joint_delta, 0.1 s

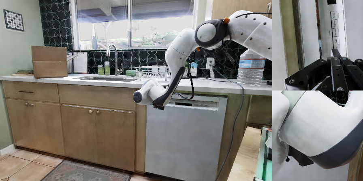R joints 7 55 0 -89 -83 105 53, 685 -149 -120, 16 -95 -28, -4 28 -96, 0. Camera 89 737 181, 68 -70 -21, -71 -70 1

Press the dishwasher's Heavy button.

R493514495514495511499500
